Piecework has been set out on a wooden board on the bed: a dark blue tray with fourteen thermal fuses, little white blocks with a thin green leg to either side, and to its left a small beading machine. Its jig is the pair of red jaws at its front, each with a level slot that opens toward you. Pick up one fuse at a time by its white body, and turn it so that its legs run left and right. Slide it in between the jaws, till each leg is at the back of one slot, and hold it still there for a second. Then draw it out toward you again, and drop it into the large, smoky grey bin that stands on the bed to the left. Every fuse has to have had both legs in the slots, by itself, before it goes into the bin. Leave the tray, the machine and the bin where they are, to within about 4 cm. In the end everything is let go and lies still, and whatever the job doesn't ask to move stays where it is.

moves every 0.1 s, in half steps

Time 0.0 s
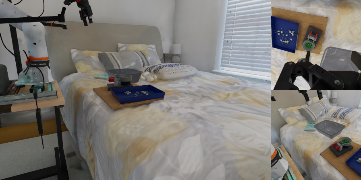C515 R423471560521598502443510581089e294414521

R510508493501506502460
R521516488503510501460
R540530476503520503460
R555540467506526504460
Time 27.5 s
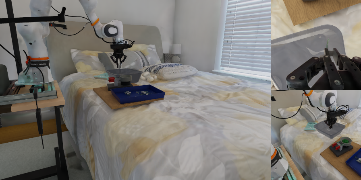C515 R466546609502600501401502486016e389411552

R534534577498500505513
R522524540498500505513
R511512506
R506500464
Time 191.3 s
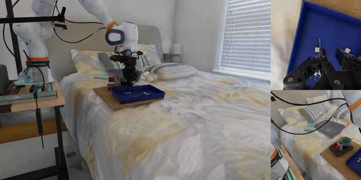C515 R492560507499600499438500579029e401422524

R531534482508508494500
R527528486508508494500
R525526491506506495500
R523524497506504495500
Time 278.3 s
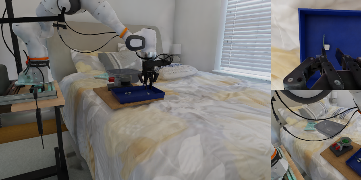C515 R519567518501600501408502461029e414444519

R502504504
hold
hold
hold
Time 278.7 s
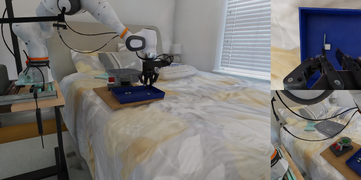C515 R520568518501600502408502461029e414445519

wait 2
R502508499
R504516498
R504524498
R504528500
R506528499
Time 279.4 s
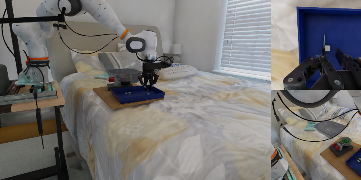C515 R519570518500600502408501461029e415446519

R507520501
R509518500
R509518500
R508516499
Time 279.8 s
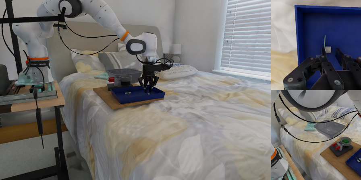C515 R519573518500600502408500461029e416448519

R508516499
R508516499
R510512498
R510508498
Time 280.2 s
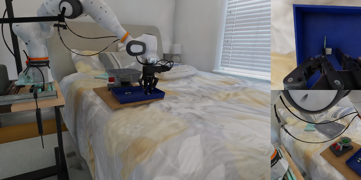C515 R519575518499600502408500461029e416450519

R510504498
R508502499
R508502499
R506502499
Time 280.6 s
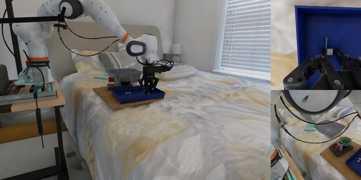C515 R520575518501600502408501461029e416450519

R502502499
hold
hold
hold
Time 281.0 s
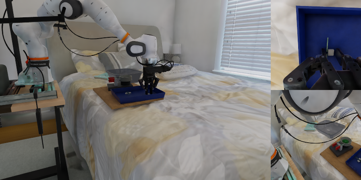C515 R520575518501600502408502461029e416450519

hold
R497500499500498500471
R497500499500498500471
R497500499500500500476
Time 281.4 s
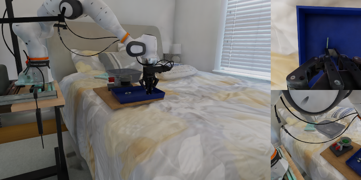C515 R520575518502600502408502461016e416450519

R497500499500500500485
R497500499500500500485
R497500499500500500485
R489488500
R479476503
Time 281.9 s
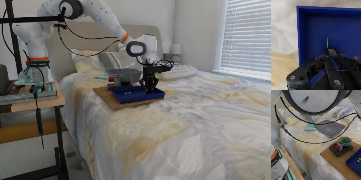C515 R520575518502600502408502460016e416450519

R479456503
R481436502
R475416502
R464404507502504504490
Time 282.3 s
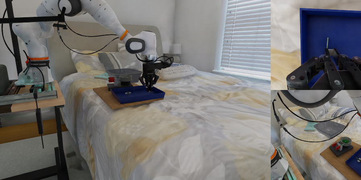C515 R521569518503600501409503460016e414445520

R433418517502506505490
R404438525503508507490
R387456531505510506490
R379470534506510504490
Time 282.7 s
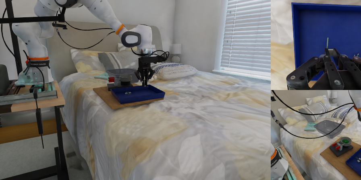C515 R512562519502600500408502461016e409435520

R376476536505512502490
R378478535505512502490
R378476537505512502490
R380474536504512500490
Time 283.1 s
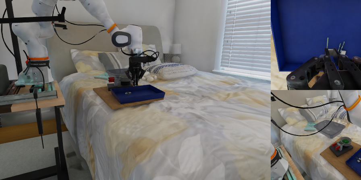C515 R497562523501600500407501463016e402426521

R384472534504512500490
R384472534504512500490
R384472534504512500490
R388472533503512501490
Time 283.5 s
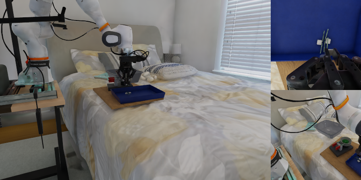C515 R483561527501600501406501466015e395418523

R388472533502512499490
R388472533502512499490
R391472531502512499490
R390472529502512499490
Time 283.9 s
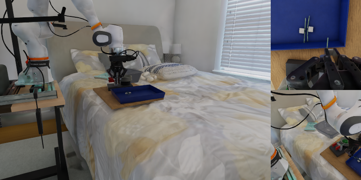C515 R468561531501600501405501469015e388411526

R390472529502512499490
R394472528502512499490
R396474533502512499490
R399476539501512497490
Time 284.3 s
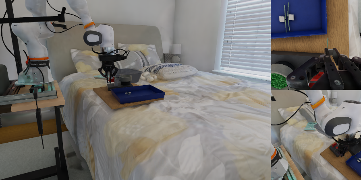C515 R454560535501600502404501472015e381406529

R407478542499510498490
R425482558499510498490
R444484571499510498490
R463486578499510498490
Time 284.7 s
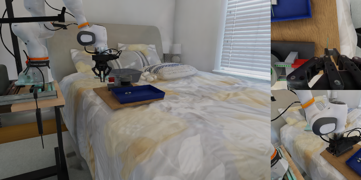C515 R443560543501600502403502474015e376403533

R477488565499508498490
R491488559499508498490
R501490548499506498490
R506490543
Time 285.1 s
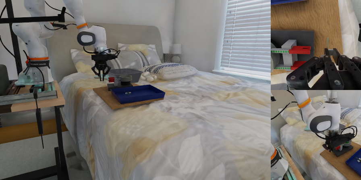C515 R441560551501600503403502476015e376403536

R507492536
R516492526
R522494519
R527494512
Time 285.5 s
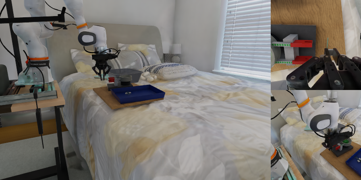C515 R442560554502600503403503476015e376403537

R531496510
R526498508
R520500506
R513500505
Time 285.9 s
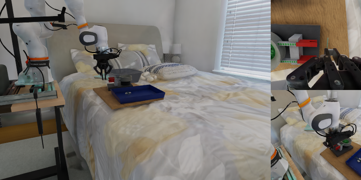C515 R444560555503600503403504476015e377403537

R511500504
R509500505
R513500505
R514502507
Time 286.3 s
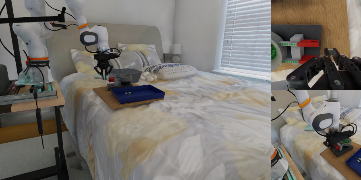C515 R445560556503600503403504477015e378403537

R511504504
R508504503
R504504500
hold
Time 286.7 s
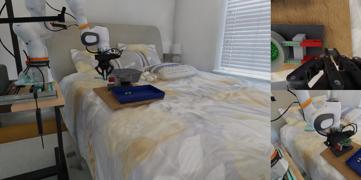C515 R446560556503600503403504477015e379404537

hold
hold
hold
hold
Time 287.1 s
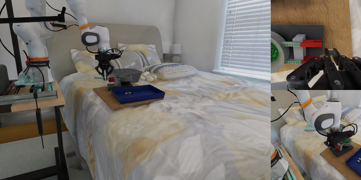C515 R447560556502600502403503477015e379404537

hold
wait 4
R503500501
R508502503
R515502504
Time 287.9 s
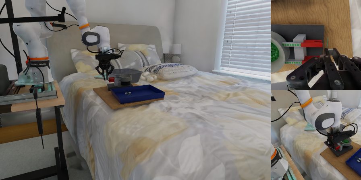C515 R447560556502600502403502477015e379404537

R518502505
R520502506
R522502505
R522502505
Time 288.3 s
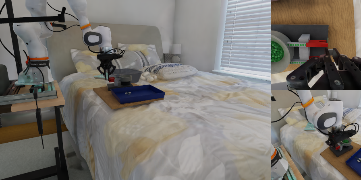C515 R450560557502600502403502477015e381405537

R522502505
R520502504
R517502503
R515502504
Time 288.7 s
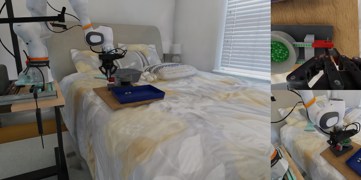C515 R453560557502600502403502477015e382406537

R510502502
R505502502
hold
hold
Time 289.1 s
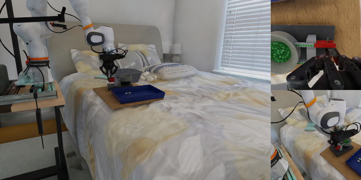C515 R453560557502600502403502477015e383406537

hold
hold
hold
hold
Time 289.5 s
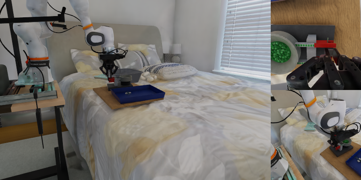C515 R453561557502600502403502477015e383406537

hold
hold
hold
hold
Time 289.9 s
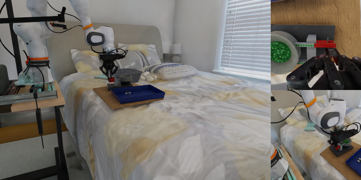C515 R453561557502600502403502477015e383406537

hold
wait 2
R488500499
R476500495
R457502491
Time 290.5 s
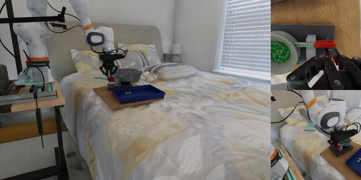C515 R453561557501600502403502477015e383406537

R440500487
R422494482
R401490479
R410460485
